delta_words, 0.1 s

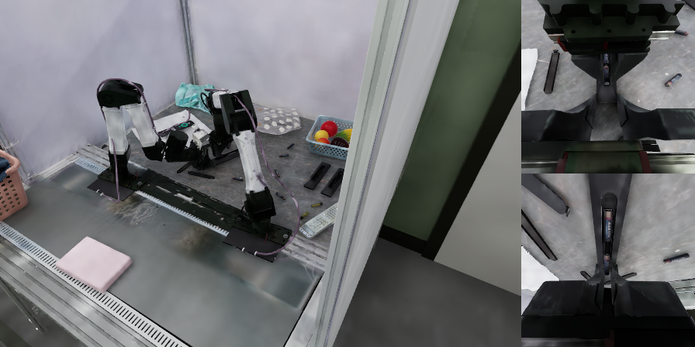R -183 857 1175, 3 100 4, 61 1 -79, 9. L -215 884 1153, 76 37 53, 57 0 -82, 44. Camera 902, 0 64 77, 100 0 0

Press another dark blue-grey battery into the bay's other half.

R right 1 down 12 near 2 tipnear 1 close 9 L right 0 tipaway 0 close 44
